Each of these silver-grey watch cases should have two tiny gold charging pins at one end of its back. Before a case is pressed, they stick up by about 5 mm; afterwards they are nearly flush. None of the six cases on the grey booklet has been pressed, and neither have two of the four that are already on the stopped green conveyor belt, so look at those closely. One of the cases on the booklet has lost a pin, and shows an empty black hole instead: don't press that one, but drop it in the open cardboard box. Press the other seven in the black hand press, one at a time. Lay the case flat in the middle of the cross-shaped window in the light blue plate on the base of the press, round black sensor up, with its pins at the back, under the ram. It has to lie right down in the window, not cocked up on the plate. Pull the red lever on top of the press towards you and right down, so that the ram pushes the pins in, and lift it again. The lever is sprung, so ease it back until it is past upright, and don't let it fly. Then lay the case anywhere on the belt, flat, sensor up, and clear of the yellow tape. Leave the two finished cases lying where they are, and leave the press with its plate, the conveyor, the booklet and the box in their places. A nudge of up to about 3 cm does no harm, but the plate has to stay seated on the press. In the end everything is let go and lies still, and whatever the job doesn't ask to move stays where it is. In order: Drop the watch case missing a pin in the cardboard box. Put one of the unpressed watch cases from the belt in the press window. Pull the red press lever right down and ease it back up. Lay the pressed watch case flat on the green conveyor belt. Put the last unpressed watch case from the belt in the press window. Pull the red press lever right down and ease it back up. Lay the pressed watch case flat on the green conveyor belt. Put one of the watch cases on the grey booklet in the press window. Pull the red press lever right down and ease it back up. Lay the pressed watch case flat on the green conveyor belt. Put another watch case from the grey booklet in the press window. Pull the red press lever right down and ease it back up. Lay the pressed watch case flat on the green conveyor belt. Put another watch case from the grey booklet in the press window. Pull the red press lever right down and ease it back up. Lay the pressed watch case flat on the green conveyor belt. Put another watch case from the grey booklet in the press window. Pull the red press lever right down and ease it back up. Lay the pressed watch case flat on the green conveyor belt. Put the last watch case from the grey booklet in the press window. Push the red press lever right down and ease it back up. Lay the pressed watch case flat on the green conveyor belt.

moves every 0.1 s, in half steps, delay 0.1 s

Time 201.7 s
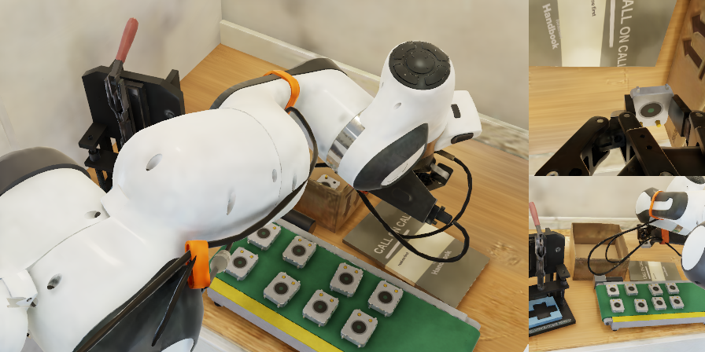C547 R552693425513593533416492554038e463601321

R352492391488488493490
R328498388489488494490
R306504404492488497490
R293510422497488498490
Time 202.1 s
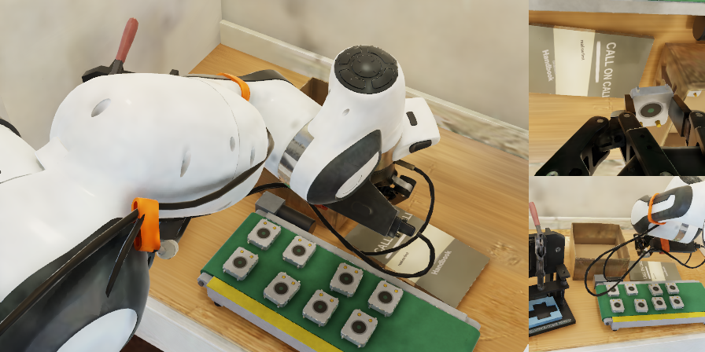C547 R536693415513595529413497550038e456585315

R291506450501488498490
R296502470504490498490
R302498482507490498490
R310496488508490499490
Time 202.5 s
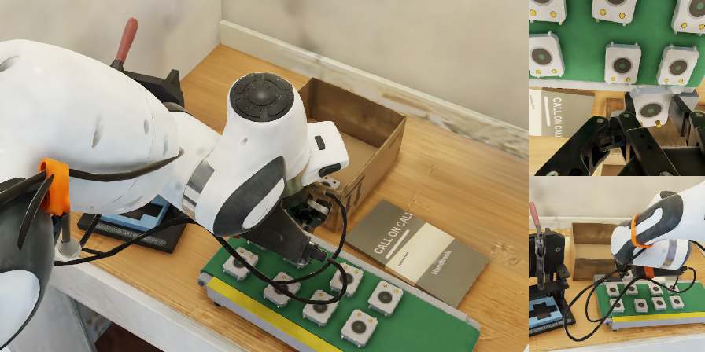C547 R505697408511595529410496544038e444571310

R315496492508490499490
R319496492508490499490
R324500506508490499490
R325504517510490500490
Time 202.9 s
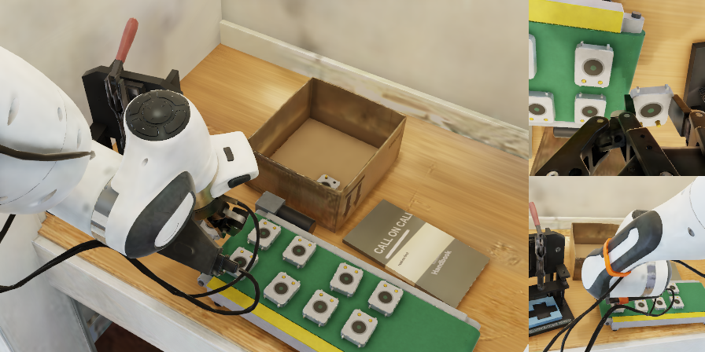C547 R472700406507595532408494538038e433565309

R345516547508488499490
R365526571508488499490
R402534591507488498490
R430542605507490498490
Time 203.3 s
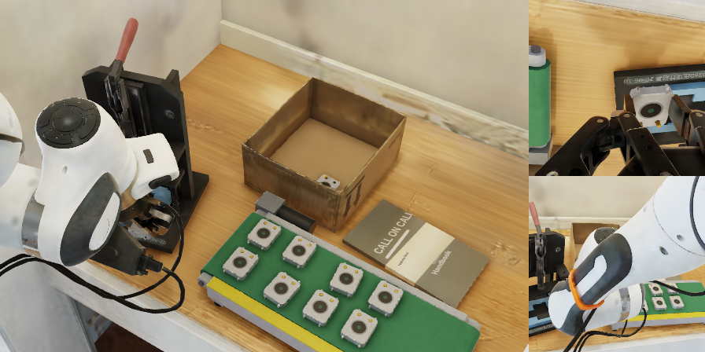C547 R447703411504594533405493532038e426565313

R467546608507492498490
R495546612507496498490
R513540601507498498490
R523534591505500496490
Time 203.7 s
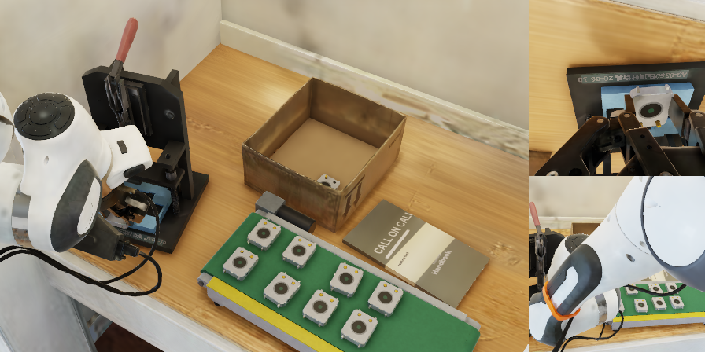C547 R441709420503594534404493529038e424569321

R521522571
R515512557
R510506546
R507500540
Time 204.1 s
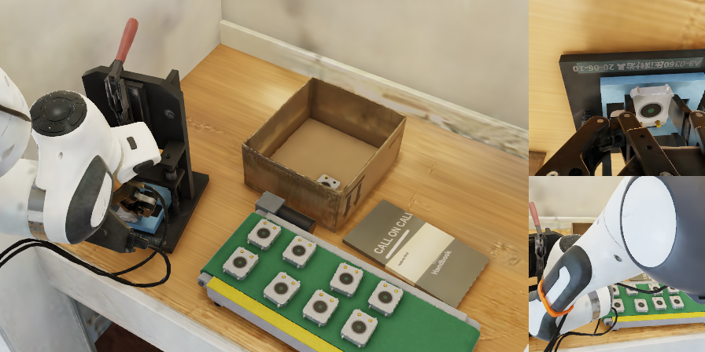C547 R443712424504594534405494529038e425573326

R506500538
R506500532
R504504521
R503504510
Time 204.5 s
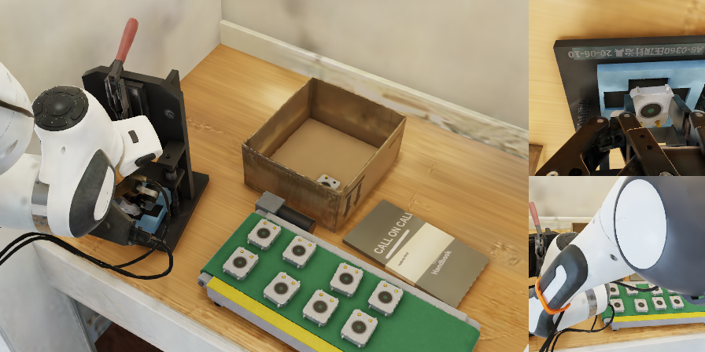C547 R444711428505593536404494529038e425574327

R502502504
hold
hold
R498496496
